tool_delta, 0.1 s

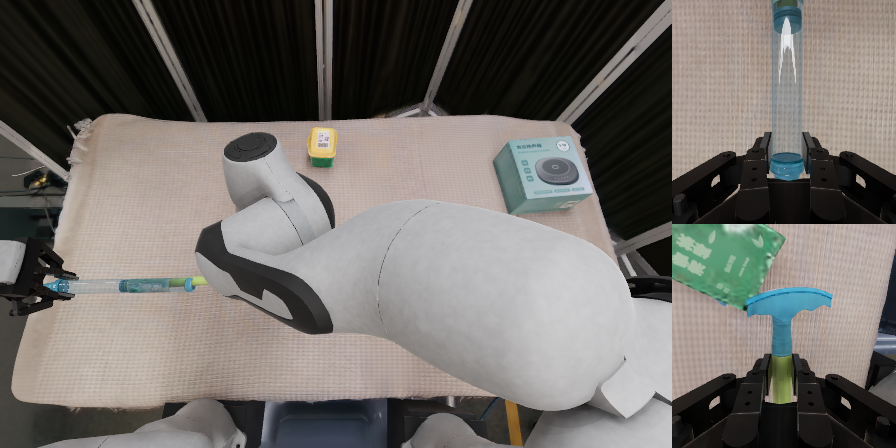R -104 711 176, 0 97 -26, 8 -26 -96, 18. L -524 714 146, 20 98 2, 2 1 -100, 26. Camera 853, 1 93 36, 100 -1 0

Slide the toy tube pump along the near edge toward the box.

R548502502502502501482 L445494493498497501474
